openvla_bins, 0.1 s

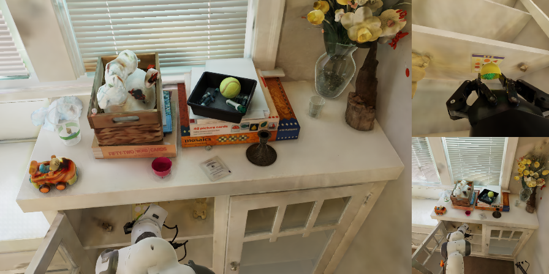R -229 303 1257, -21 3 98, -95 24 -21, 56. Camera 1170, 0 -71 -71

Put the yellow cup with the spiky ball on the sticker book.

128 125 132 128 129 129 47
